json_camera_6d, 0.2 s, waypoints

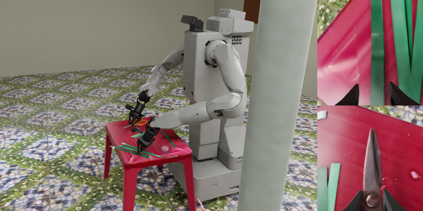R -188 127 2017, -44 88 -18, -68 -19 71, 23. L -106 260 1716, -44 77 46, 50 -22 84, 32. Camera 870, 0 -94 -34
{"right": {"position": [-0.188, 0.127, 2.017], "rotation": [-0.590, -0.429, -0.684, -0.680, -0.193, 0.708], "gripper": 0.023}, "left": {"position": [-0.106, 0.260, 1.716], "rotation": [-0.751, -0.595, 0.286, 0.495, -0.221, 0.840], "gripper": 0.032}}

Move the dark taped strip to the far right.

{"right": {"position": [-0.172, 0.119, 2.052], "rotation": [-0.633, -0.438, -0.639, -0.620, -0.207, 0.757], "gripper": 0.016}, "left": {"position": [-0.107, 0.274, 1.721], "rotation": [-0.748, -0.592, 0.298, 0.506, -0.219, 0.834], "gripper": 0.031}}
